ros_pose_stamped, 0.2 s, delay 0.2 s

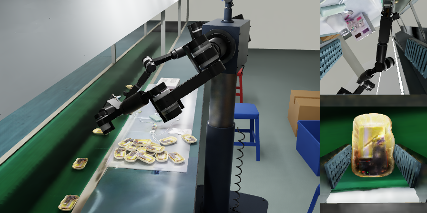R 718 -70 44, 55 18 -81, 19 -98 -9, 59. L 567 135 183, 11 -98 -15, 87 2 50, 84. Base. Camera -330 1820 851, 36 -87 -34, -93 -38 0
right_pose: {position: {x: 0.7181, y: -0.0698, z: 0.0444}, orientation: {x: -0.949, y: -0.076, z: -0.298, w: 0.072}}
right_gripper: {position: 0.0588}
left_pose: {position: {x: 0.5672, y: 0.1348, z: 0.1826}, orientation: {x: 0.636, y: 0.412, z: -0.293, w: 0.583}}
left_gripper: {position: 0.0836}
base: {forward: 0.0000, left: 0.0000, turn_left: 0.000}

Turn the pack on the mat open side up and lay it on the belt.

right_pose: {position: {x: 0.7208, y: -0.0710, z: 0.0223}, orientation: {x: -0.940, y: -0.112, z: -0.321, w: 0.041}}
right_gripper: {position: 0.0539}
left_pose: {position: {x: 0.5672, y: 0.1348, z: 0.1826}, orientation: {x: 0.636, y: 0.411, z: -0.293, w: 0.583}}
left_gripper: {position: 0.0841}
